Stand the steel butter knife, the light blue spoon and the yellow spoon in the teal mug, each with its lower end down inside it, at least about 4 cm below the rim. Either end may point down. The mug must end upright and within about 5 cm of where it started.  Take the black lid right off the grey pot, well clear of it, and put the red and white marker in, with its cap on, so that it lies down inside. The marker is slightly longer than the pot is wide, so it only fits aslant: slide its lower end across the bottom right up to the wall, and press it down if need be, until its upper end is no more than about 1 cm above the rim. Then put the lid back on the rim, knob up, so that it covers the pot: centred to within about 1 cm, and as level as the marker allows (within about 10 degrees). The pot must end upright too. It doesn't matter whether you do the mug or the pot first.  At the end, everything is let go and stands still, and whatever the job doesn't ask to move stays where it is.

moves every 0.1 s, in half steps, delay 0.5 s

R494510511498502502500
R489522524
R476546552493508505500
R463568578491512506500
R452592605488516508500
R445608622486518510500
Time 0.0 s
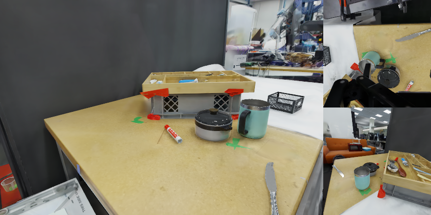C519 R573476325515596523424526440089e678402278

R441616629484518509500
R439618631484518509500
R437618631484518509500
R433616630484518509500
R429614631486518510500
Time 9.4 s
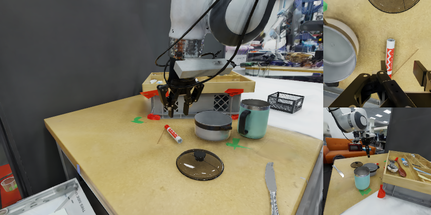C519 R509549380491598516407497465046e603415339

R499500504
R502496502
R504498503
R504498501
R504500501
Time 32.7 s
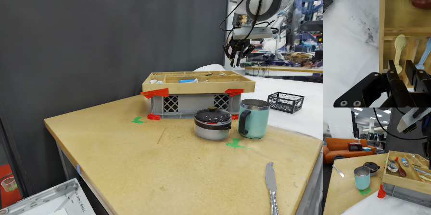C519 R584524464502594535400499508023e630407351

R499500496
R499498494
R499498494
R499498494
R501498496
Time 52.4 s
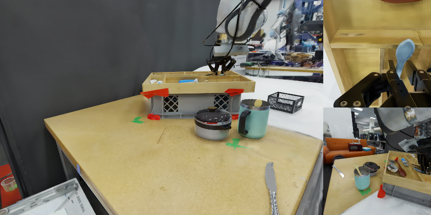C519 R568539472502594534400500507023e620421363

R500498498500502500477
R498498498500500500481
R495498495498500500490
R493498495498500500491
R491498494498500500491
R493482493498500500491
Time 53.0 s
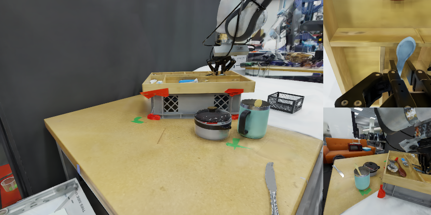C519 R569539473502594534400500507015e620421363

R493464493
R497430493
R500400490
R504366466490502500491
R505348440480502500491
R510378384460506505491
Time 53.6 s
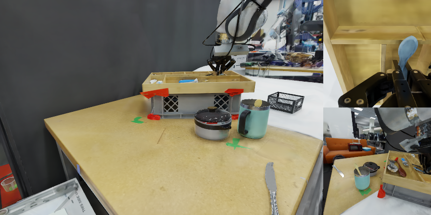C519 R569538473502594535400499507010e621420363

R512416339444510508491
R514460307433512510491
R514490293430512513491
R515504289430512515491
R517506290429512519491
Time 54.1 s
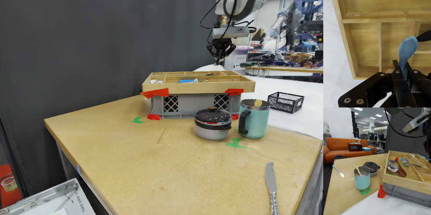C519 R568520471504595532401500511010e624414358

R517500290431512522491
R515496291432514524491
R514498295439514523491
R513504299445512522491
R511516321460508519491
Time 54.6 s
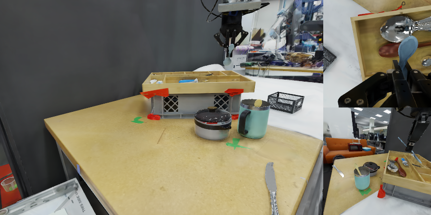C519 R569513439500600492403502522010e630405349

R512524341472506517491
R509524376485504514491
R506520405494502511491
R502510443500502508491
R500502469502502509491
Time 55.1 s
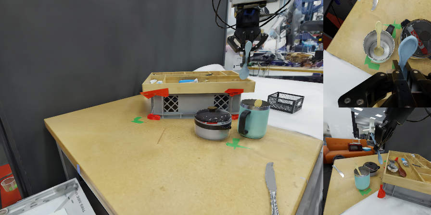C519 R571515404487588454405503532010e634401343

R497496485504502509491
R493494493504502509491
R493494493504502509491
R491496492502502509491
R495496493502502509491
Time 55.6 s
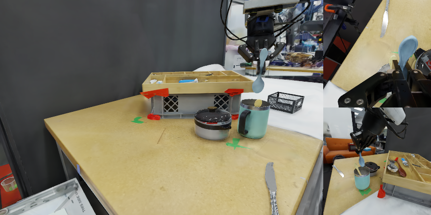C519 R573520385485582444405504532010e636398338

R497498495
hold
hold
hold
hold
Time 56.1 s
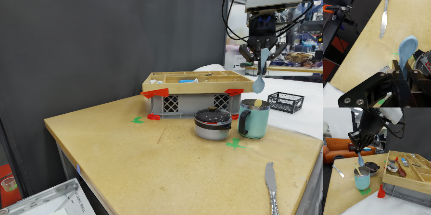C519 R573520384482582445406502533010e637397336

hold
hold
R497524504
R497546507
R496580509
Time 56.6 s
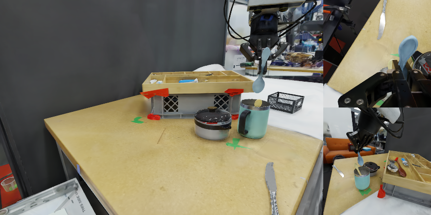C519 R573520383480582446406499533010e638397334

R495604513
R497614516
R497614516
R497596516
R495576517
R494556519
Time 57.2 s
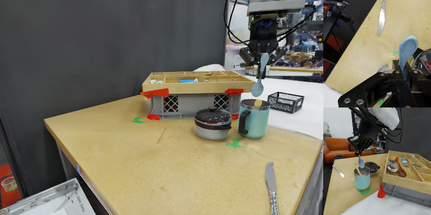C519 R573525384480583447406499534010e636398337

R492544521
R492530519
R493520517
R493512513
R494508511
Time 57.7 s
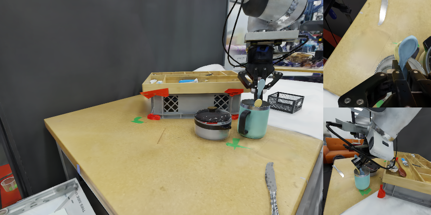C519 R574543385480582447406499534010e632404347

R494508511
R496508509
R497508507
R499506504
R500504502
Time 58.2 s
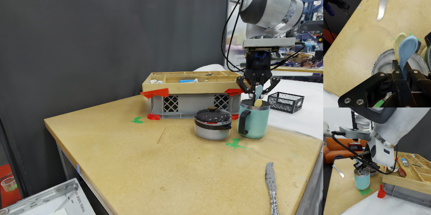C519 R573546386480582447406499534010e631406351

hold
R500496498
R501496496
R501494494
R501494494
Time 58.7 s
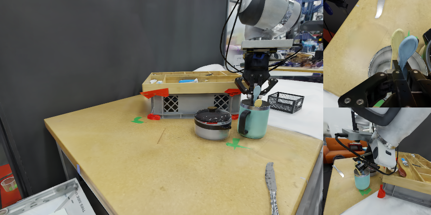C519 R573548388480582447406499534010e630407352

R503494496
R502496498
R502496498
R502496498
R502496498
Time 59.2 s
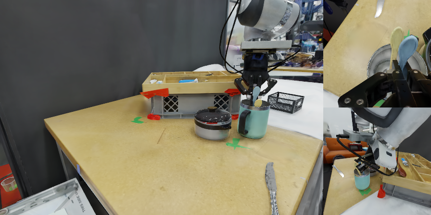C519 R572548388480582446406499534010e630408353

R502496498
hold
hold
hold
hold
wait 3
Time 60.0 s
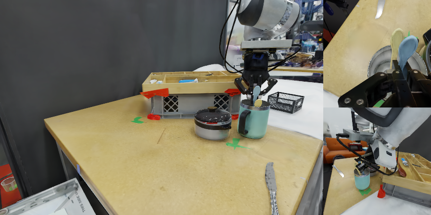C519 R573547388480582446406499533010e630407352

hold
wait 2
R500500502500500498514
R500500502500500498514
R500502502500500498513
R500502502500500498505
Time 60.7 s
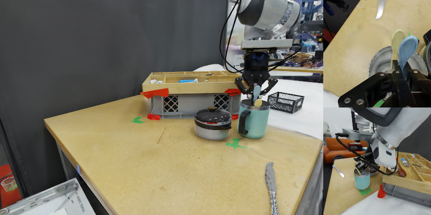C519 R573547387480582446406499533010e630407352

R504480513
R508460524
R512414535511502496500
R514376543520502492500
R498378489535504486500
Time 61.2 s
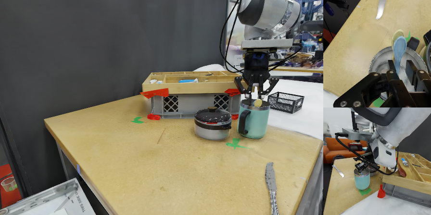C519 R573547387480582446406499533024e630407352

R482394432546506482500
R466446367548506481508
R459490329551506479508
R461522320550506481505
R468534325548506483500
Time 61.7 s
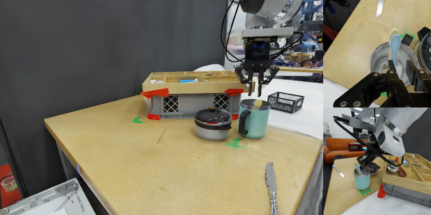C519 R574537392481585451406499534024e633403345

R468534337548508485500
R464530345547508487500
R457526349545508486500
R450526346545506488500
R445528349543506490500
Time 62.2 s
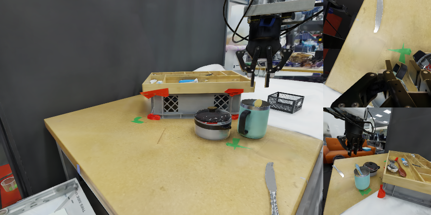C519 R565528368492596475407502537032e639393319

R439532350538506491500
R440550373528504493500
R443566392516504493500
R451572428503506496500
R456574451493506497500
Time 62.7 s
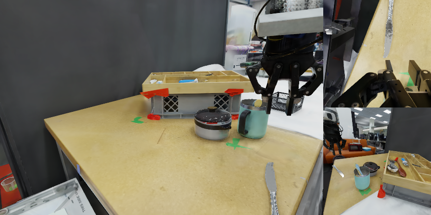C519 R559534336505600504409503541032e640393305

R465556467488504498500
R470536476490502498500
R471518480492502499500
R473506483
R475502483
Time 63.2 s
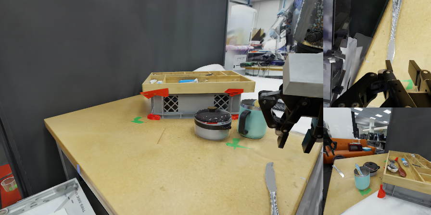C519 R554542318509596527409497542032e630394310

R477500483
R482502486
R489504492
R495504495
hold
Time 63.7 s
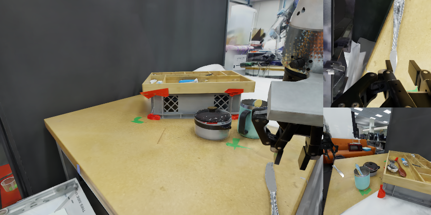C519 R553548316511597523410500544032e622398319

hold
hold
hold
hold
hold
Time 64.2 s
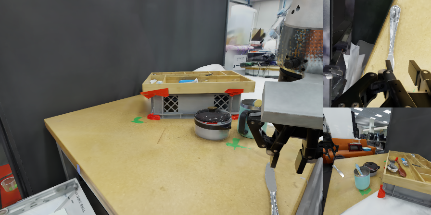C519 R550548314511597522410500544032e621398321

hold
hold
hold
hold
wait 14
R499520496
